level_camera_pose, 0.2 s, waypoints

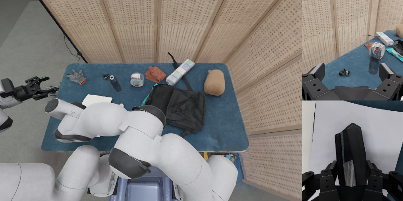R -445 818 158, 1 100 -4, -1 -4 -100, 43. L -583 589 341, 75 25 61, 63 -1 -78, 85. Camera 857, -1 93 37, 100 1 0
R389704289501600496499496400043 L354647335575525561563499422085

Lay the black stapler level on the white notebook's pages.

R389705290501600496498496400075
